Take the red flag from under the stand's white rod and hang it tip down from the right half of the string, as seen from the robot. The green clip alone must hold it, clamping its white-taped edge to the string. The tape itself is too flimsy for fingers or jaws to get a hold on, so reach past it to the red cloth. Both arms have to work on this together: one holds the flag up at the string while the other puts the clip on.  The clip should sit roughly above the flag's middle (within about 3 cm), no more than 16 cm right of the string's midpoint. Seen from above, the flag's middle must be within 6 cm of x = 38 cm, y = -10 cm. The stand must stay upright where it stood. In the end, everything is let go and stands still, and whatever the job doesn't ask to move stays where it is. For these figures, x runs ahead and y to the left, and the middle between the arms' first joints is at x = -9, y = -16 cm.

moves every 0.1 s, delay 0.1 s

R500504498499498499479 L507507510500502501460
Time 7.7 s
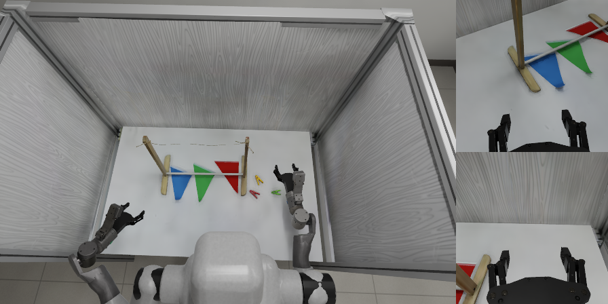C567 R561780352491527596600501509072e567772208 L397784303535557574590500457072e417757189

R499509496498495499480 L514513519499503501460
R500516492496492498487 L527520530498506501460e477499515
R500520490494490497500 L535525536498509501479e472500522
R501521489494490496500 L545528533496513500491
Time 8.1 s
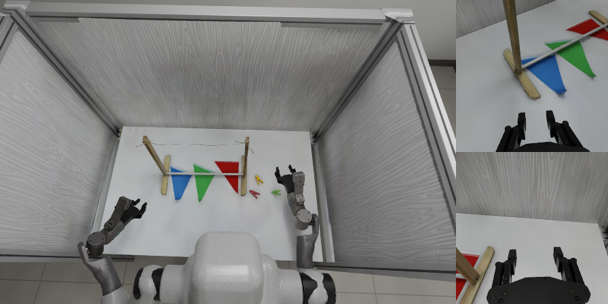C567 R559784350483530594598500518053e572771207 L403791313537559571588502453026e412758193

R501521489494490496500 L548527531495513500500
R500522489494490497500 L551524527494515502500
R500521490494490497500 L553522524493517502500
R500521490494489497500 L555520519492519504500
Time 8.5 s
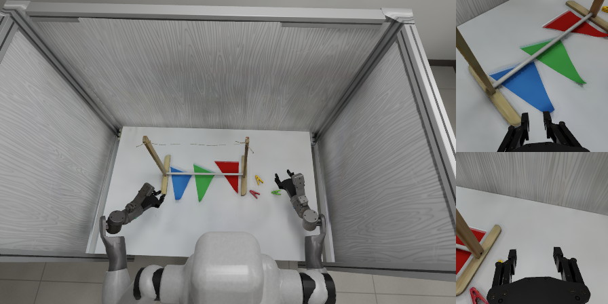C567 R559792345471538588594498533053e581768207 L422802324549565558577498436021e402760208

R501520490495489497500 L556518516492521506500
R501520491495490496500 L555514513494522509500
R501520491495490496500 L553511511495522510500
R499519490495489497500 L555508509497523512500e493492563
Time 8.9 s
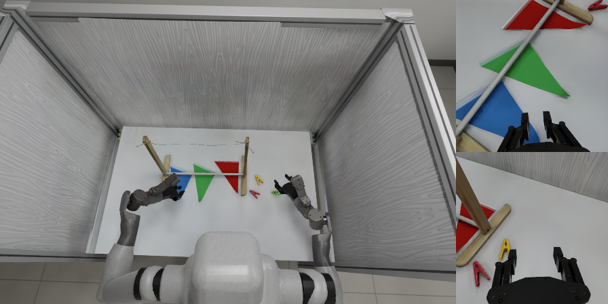C567 R558800341459546579588496547053e589765208 L444809330556576534556496417021e394760229

R500520490494489497500 L554505510499522513500e500492564
R500520491494490497500 L555502509502522513500
R500519491495490497500 L559500508504522512500
R500520491495490496500 L562502505505522512500
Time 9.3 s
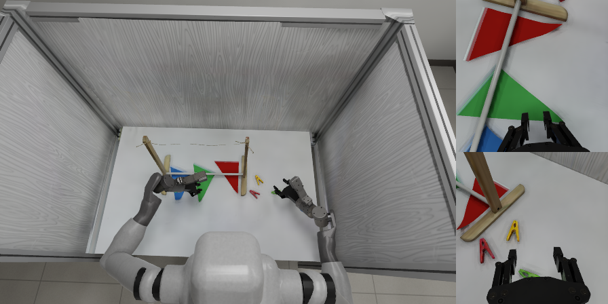C567 R558807337450554568580497561053e596762212 L466812334548586517528503404021e396758253

R500520491495490496500 L562503503505522512500e529491557
R500520492495490497500 L557510503503520515500e535486559
R500521493496491497500 L549515506503518518500
R501523494496492498500 L540520508498510519500
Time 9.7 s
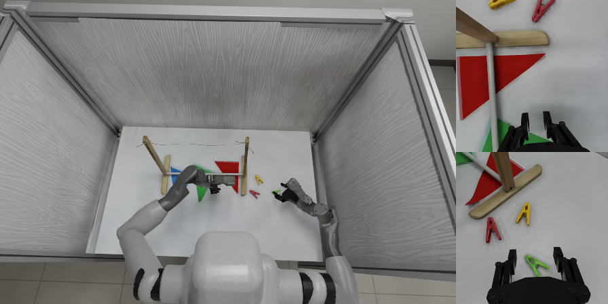C567 R557815333444560558571498571053e600760216 L486815335537592510502510401021e406756273

R500523494496493498500 L531523510495503519500
R501518496497495498500 L519518511495498515500e547478535
R500513497498497499500 L511512509495496511500e535478526
R501507499 L500505510499498507500
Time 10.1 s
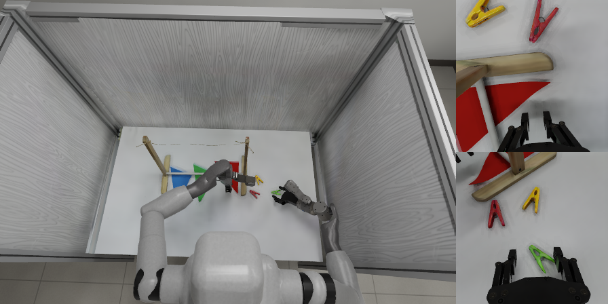C567 R557823331440564549563500577053e602760221 L500824338513599500493501400021e428750291

R500503500 L501501503
hold
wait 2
R501501500 L501501501
R501502501 L502502501
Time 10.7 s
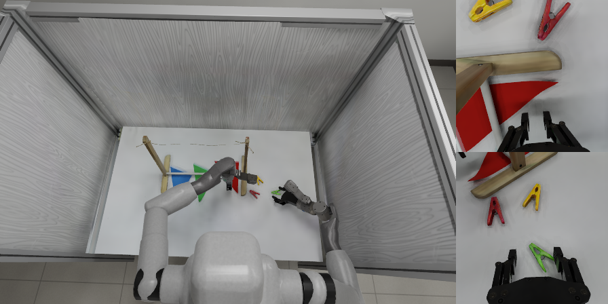C567 R557825331440564548563500578053e602760222 L500825340509600500494500400021e432747294

R501503501 L503503502
R501502501 L503503502e501491506
R501502501 L502503501e500489507
R501502501 L499502505
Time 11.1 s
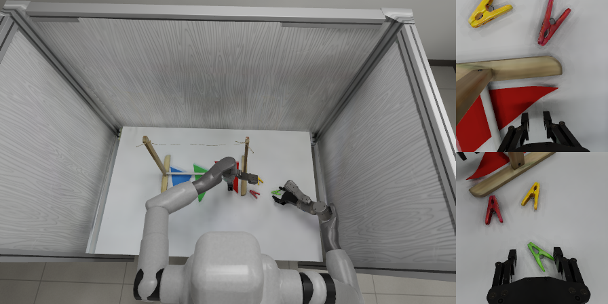C567 R558826331440565548563500578053e602760222 L502826340510600499494500400021e433746295

R501503501 L500503503
R501503501 L502503502
R501502501 L503503501
R501502501 L503503501e502492505
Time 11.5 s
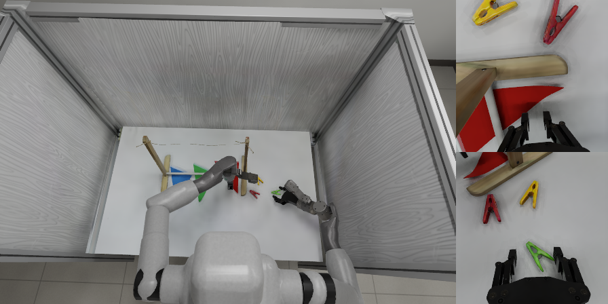C567 R558827331440565548563500578053e601760223 L502827341509600500494500400021e434745296

R501502501 L503504501e502491506
R501503501 L500502505
R501503501 L502503502
R501503501 L503503501
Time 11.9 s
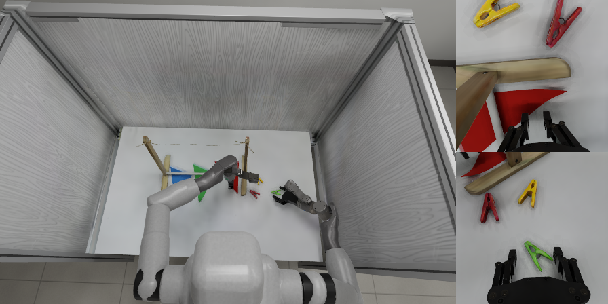C567 R559827332440565548563500578053e601761224 L502828342509600500494500400021e435743297

R501502501 L502503501
R501502502500501500500 L502504501
R501502502 L503504501e504495503
R501503501 L503504500e504494503
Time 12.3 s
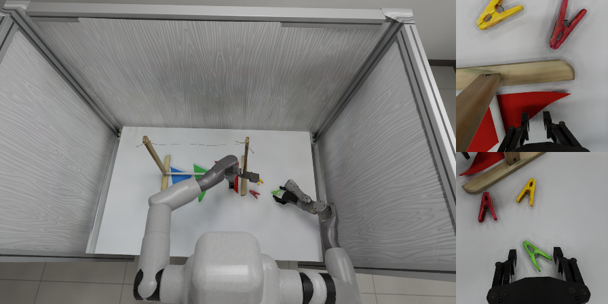C567 R559828332441564548563500578053e601761224 L503830342509600500494500400021e436743297

R502503501 L501502504
R501503501 L501503502
R501503501 L501504500
R500504500 L501505499
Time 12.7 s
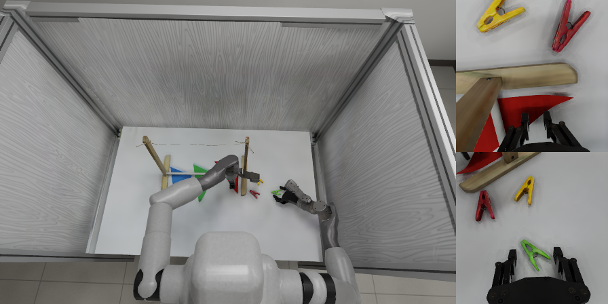C567 R559829333441565548563500577053e601761225 L504831343509600500494500400021e438741298

R500503500 L501504498
R500503500 L501504499
R500503501 L500504499
R500504500 L500505499
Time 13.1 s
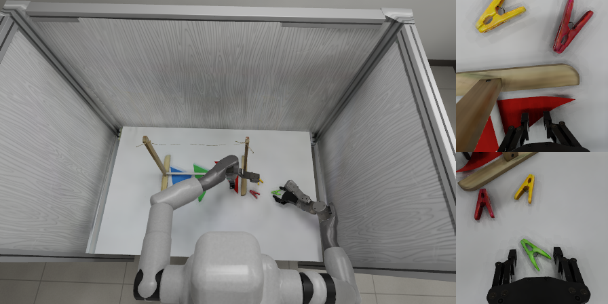C567 R559831333441565548563500577053e600761225 L504832343509600500494501400021e438742298

R500503500 L500504499
R501503500 L501504499
R501503501 L501504499e501497502
R500504501 L500505498e501497501
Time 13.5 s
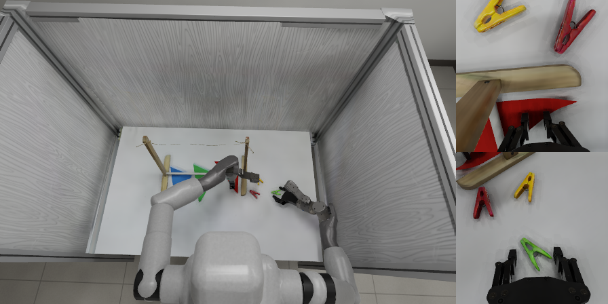C567 R559832333441564548563500577053e600762225 L504833343509600500494500400021e439742298

R500504499 L499503500
R500500500 L500500500
hold
L500499500
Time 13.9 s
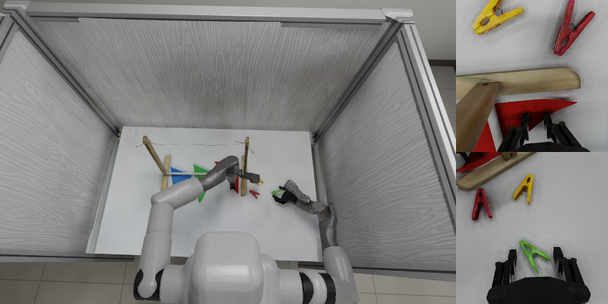C567 R559832333441564549563500577053e600762226 L504833343509600500494500400021e439742298

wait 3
R501502499
R501503497501500500500
R501505497
R501506498
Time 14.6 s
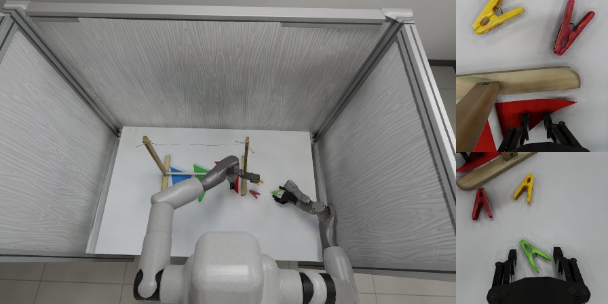C567 R559832333441564549563499577053e600762225 L504833343509600500494500400021e439741298

R500500500500500500500
hold
R500499500
hold
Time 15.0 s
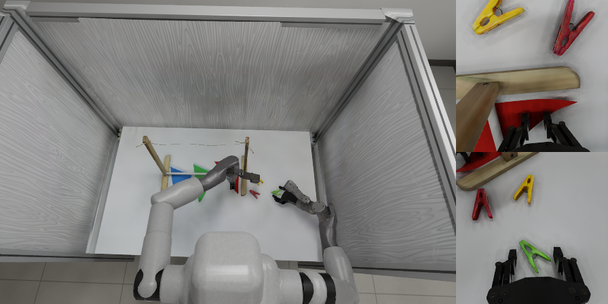C567 R559832333440563549563499578053e599762225 L504833343509600500494500400021e439741298

hold
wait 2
R501499493
R502499487
R502500488
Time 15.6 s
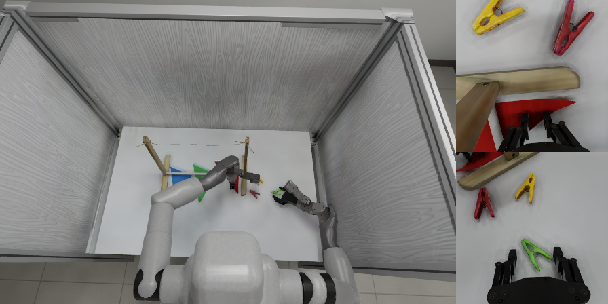C567 R559831332440564549563499578053e600762224 L504833343509600500494500400021e439741298

R501500491
R501499492
R501499493
R500500493
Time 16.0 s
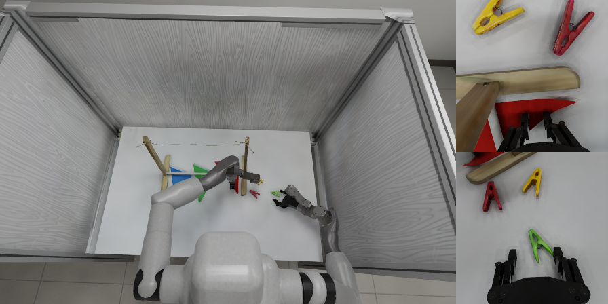C567 R560831328440564549563499578053e601760220 L504833343509600500494500400021e439741298

R499499493
R498500493
R499500495
R500499498
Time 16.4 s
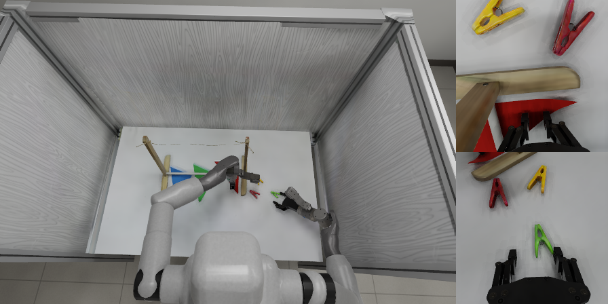C567 R559831325441564549563499578053e601760218 L504833343509600500494500400021e439741298

hold
hold
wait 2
R500500503500498500500
R500500506500496500500
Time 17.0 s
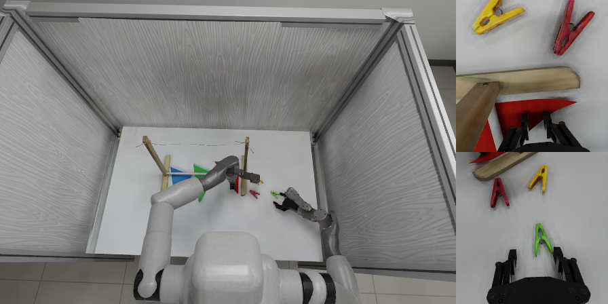C567 R559831325440564549563499578053e601759218 L504833343509600500494500400021e439741298

R501500508500496500500
R501500508500495500500
R501501508499495500500
R502500508499496499500
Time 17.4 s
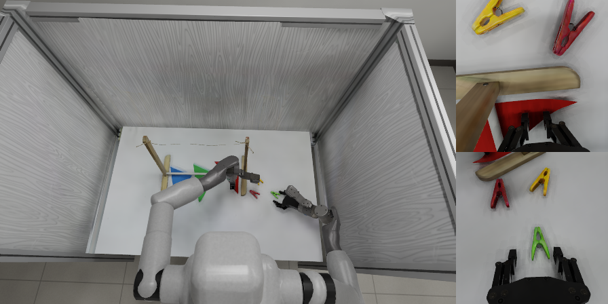C567 R559831327437564544557500582053e602760223 L504833343509600500494500400021e439741298

R501500505
hold
hold
hold
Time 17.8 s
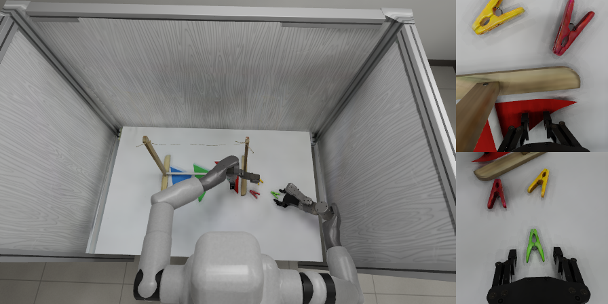C567 R559831329436564542555500583053e602760226 L504833343509600500494500400021e439741298

hold
R500500500500500500460 L500501498
R500500500500500500460 L499502496
R500500500500500500466 L497502486
R500500500500500500485 L496502477
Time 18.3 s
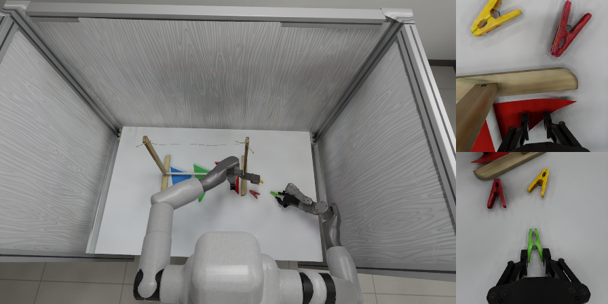C567 R559831329436564542555500583017e602760226 L504833342509600500494501400021e438742298

R500500500500500500493 L496502466
R500500500500500500493 L496501460
R500500500500500500493 L495502457
L496501457
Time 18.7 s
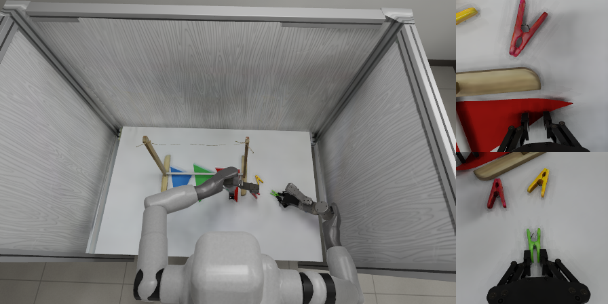C567 R559831329436564542555500583013e602760226 L503833329508600500494501400021e430745295

R500498500 L496501461
R500496500 L497501464
R500494500 L497501474
R500493499 L498501482
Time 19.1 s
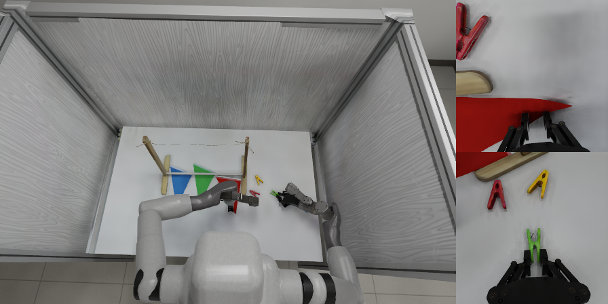C567 R559831329436564542555500583013e602760226 L502833315509600500494501400021e425749291

R500491499 L498495492
R500490499 L498490496
R500489499 L499490513e503473518
R499488499 L499494527
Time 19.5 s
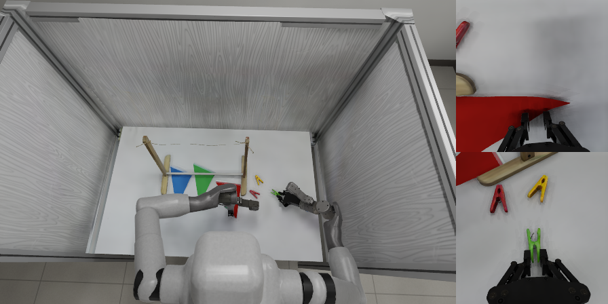C567 R559827329436564542555500583013e603759225 L502831310510600498494499400021e423744294

R499489500 L504497539
R500489500 L505497549
R500490499 L505498556
R500491499 L505501556
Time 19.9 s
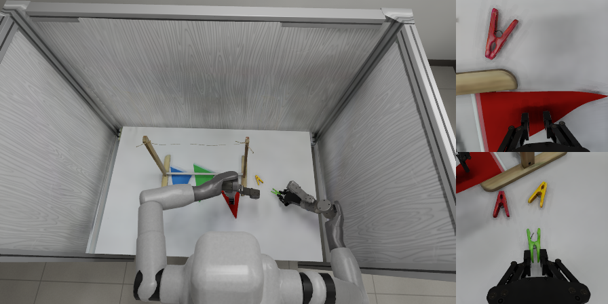C567 R559823329436564542555500583013e605757224 L504830326509600499493500400021e429737299

R500494499 L503502544
R500495499 L502502533
R500497499 L500502517
L499501507
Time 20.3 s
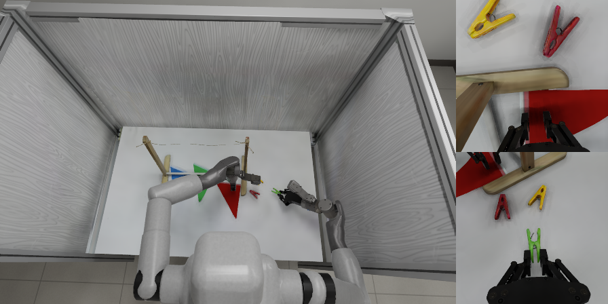C567 R559820329436564542555500583013e605757223 L505830341509600500494500400021e438734302

L499501501
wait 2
L501501500
L503501499500501499500
L504501498500502499500
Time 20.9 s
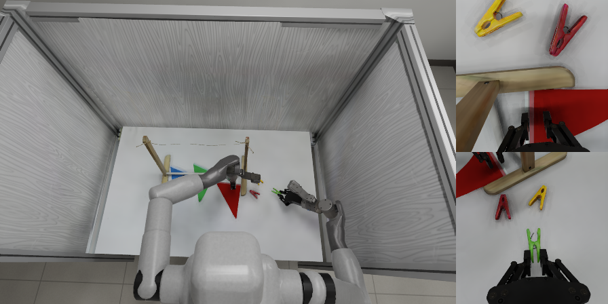C567 R559820328436564542555500583013e606757223 L505831342509600500494500400021e439734302

L504502498500502500500
L504502498500502500500
L504502499499502500500
L503502499499502500500
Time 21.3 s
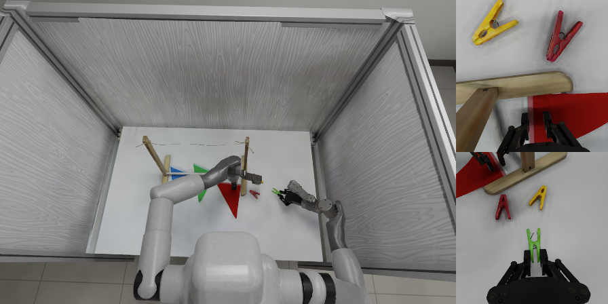C567 R559820328436564542555500583013e606757223 L507831342510600500491501400021e440734302

L504501500500502500500
L504501500501502500500
L504501500501502500500
L503501499500502500500
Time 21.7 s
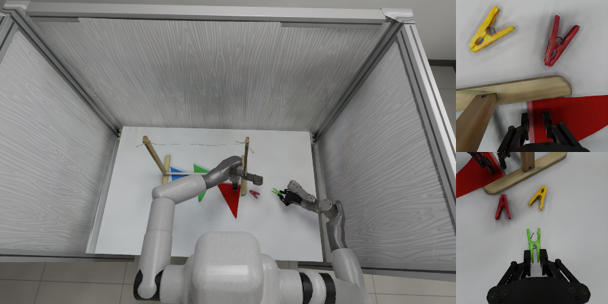C567 R559820328436564542555500583013e606757223 L508832341510600499488500401021e442734302

L503501499
L501502500
L501504501
L500504500
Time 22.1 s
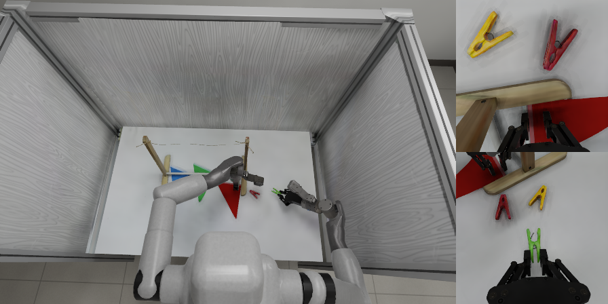C567 R559820328436564542555500583013e606757223 L509832341510600499487500401021e443734302

L500503499
L500504500
L500504500
L500504500
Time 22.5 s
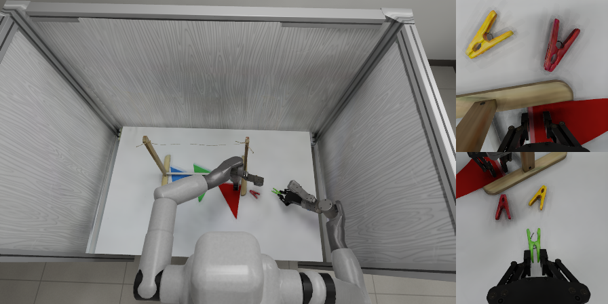C567 R559820328436564542555500583013e606757223 L509833341510600499487500401021e443734302

L500500500
hold
L500499500
hold
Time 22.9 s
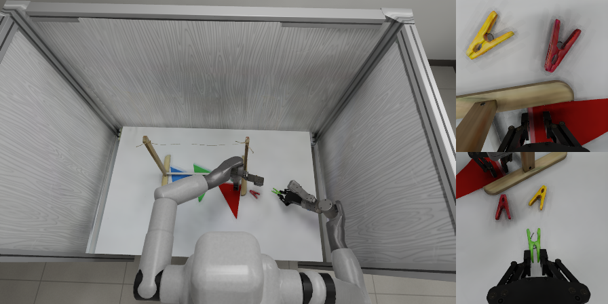C567 R559820328436564542555500583013e606757223 L509833341510600499487500401021e443735302

hold
L499501500500500500480
L499501500500500500480
L500502500500500500490
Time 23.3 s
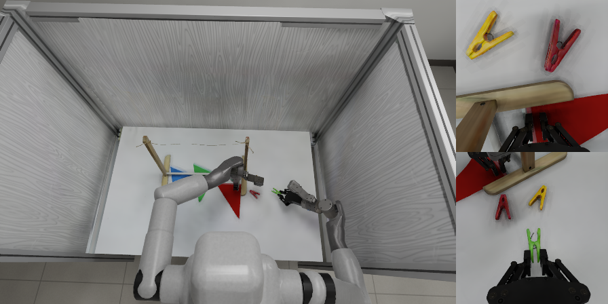C567 R559820328436564542555500583013e606757223 L509833341510600499486500401010e443735302

L500503500500500500493
L500502500500500500493
L500501500500500500493
hold
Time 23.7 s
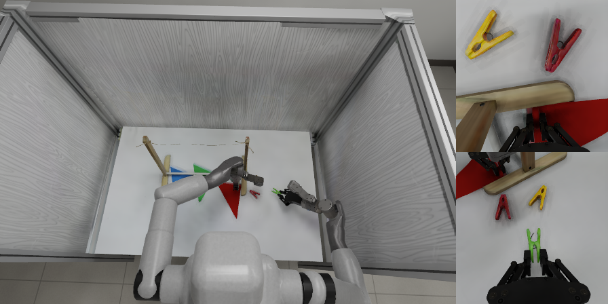C567 R559820328436564542555500583013e605757223 L509834341510600499486500401008e443735302

hold
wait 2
R492494511507499502490 L498494500501499498493
R485488522514498504490 L495486500503499496493
R478480536522499506490 L492476502506499495493
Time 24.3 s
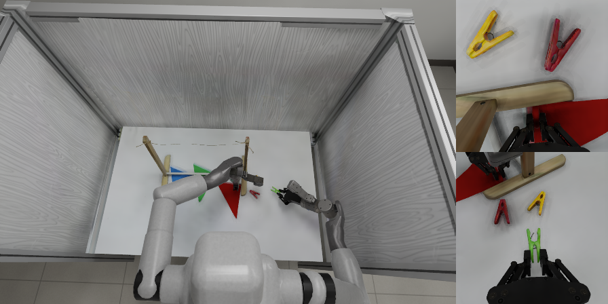C567 R557818331434560546554495584013e604758224 L509833341511599500487502401008e441734302

R475474546527499506490 L493469504508499493493
R474469550529500505490 L496468505510500493493
R477465551529502505490 L496471507512500494493
R479461550529502503490 L499473507514501495493
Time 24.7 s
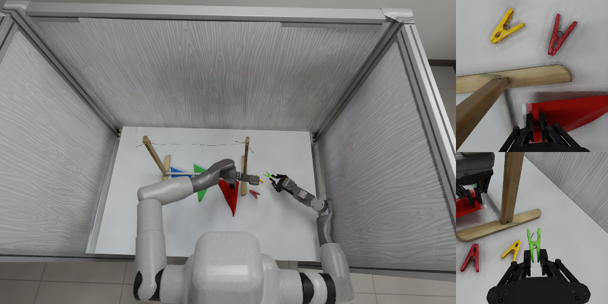C567 R548807349430533564555468577013e596765230 L506822343519597513488516402008e427733300

R481459549529503501490 L499476506514501495493
R485452548530503500490 L501479504514502495493
R487449545530503499490 L501480505514501496493
R491444541529503497490 L502480504514501497493
